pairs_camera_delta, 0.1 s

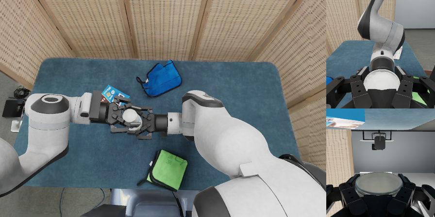R -138 59 725, -100 -1 -1, 0 93 -36, 70. L -96 29 648, 94 12 32, 1 93 -36, 50. Camera 873, 2 -36 -93

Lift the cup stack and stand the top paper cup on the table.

R: rotation rx=+0.0 ry=+0.0 rz=+0.0 | L: position x=-1 y=-6 z=+2 rotation rx=+0.0 ry=+0.2 rz=+0.2
